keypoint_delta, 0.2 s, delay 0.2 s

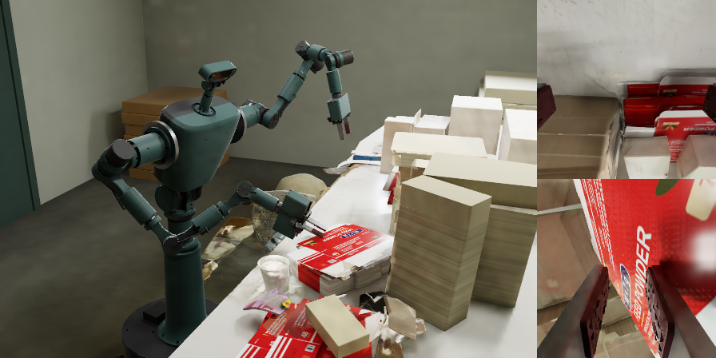R 165 735 1543, 86 37 -34, -27 91 31, 20. L 296 560 2050, 23 97 -10, 36 1 93, 86. Base. Camera 831, 0 34 94, 100 0 0

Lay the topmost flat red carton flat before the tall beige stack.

R483503520501496499499504502 L500500500500500500500500500 B500500500
